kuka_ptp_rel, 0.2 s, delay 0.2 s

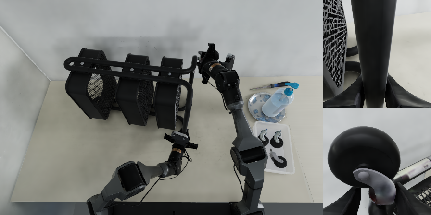R joints 14 119 -131 6 43 99, 588 -134 360, 84 27 -48, -51 8 -86, 43. L joints -64 123 -61 -60 -50 31, 357 -70 82, 88 -29 -36, -33 -94 -3, 22. Camera 12 4 1034, 45 4 -89, 1 -100 -4

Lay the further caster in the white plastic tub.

R: PTP_REL {A1 0.45, A2 -2.73, A3 7.42, A4 -0.81, A5 -8.05, A6 -0.83}
R: GRIP(0.0)
L: GRIP(0.0)
